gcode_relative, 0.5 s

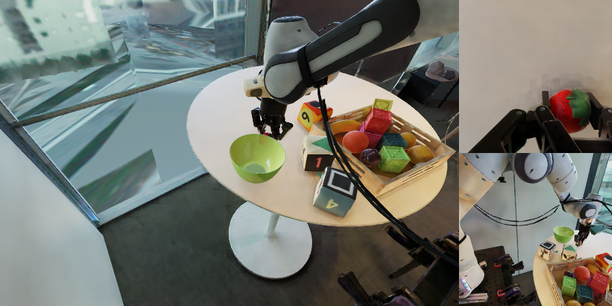R 696 31 26, -3 2 -100, -98 -21 2, 42. Camera 321 435 509, 58 -39 -71, -56 -83 1

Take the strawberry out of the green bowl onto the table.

G91 G1 X-0.1 Y-0.4 Z0.1 A-0.1 B0.0 C0.2 S1.9
